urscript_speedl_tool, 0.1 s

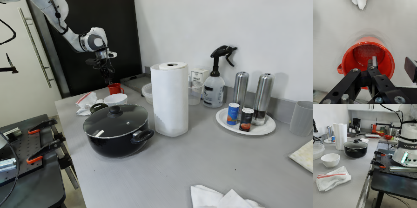R -358 310 1038, -1 100 -2, -74 1 67, 47. Camera 409, -4 44 90, 100 9 0

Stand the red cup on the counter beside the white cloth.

speedl(in_tool([0.002, -0.003, 0.039, 0.00, 0.00, 0.00]), a=5)
rq_move(120)
